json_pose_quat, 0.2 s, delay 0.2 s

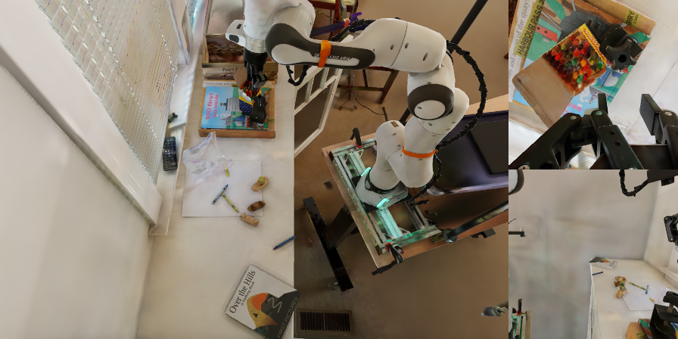R 447 -320 258, 8 -4 -100, -10 99 -5, 37. Camera 657 392 1080, -13 -44 -89, -96 29 0
{"arm": {"position": [0.447, -0.320, 0.258], "rotation": [0.038, -0.049, 0.998, -0.021], "gripper": 0.037}}

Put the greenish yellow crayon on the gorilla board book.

{"arm": {"position": [0.476, -0.255, 0.227], "rotation": [0.032, 0.121, 0.992, -0.009], "gripper": 0.042}}
